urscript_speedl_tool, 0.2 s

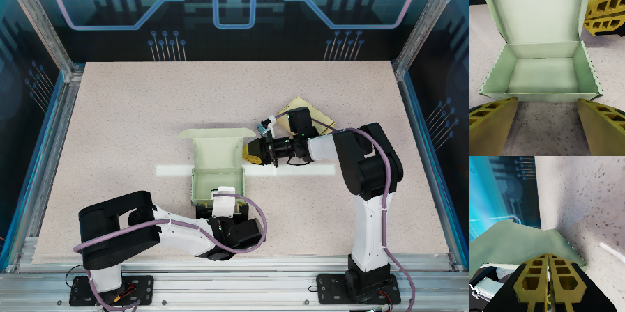R 31 883 518, -97 23 -8, 24 97 -2, 0. L -31 923 380, -4 57 82, 100 4 1, 84. Camera 951, 0 86 50, 100 0 0

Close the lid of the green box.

speedl(in_tool([-0.038, -0.018, 0.002, -0.25, -0.14, 0.03]), a=5) # right
rq_move(255) # right
speedl(in_tool([0.002, 0.001, 0.000, 0.02, -0.02, 0.00]), a=5) # left
rq_move(24) # left
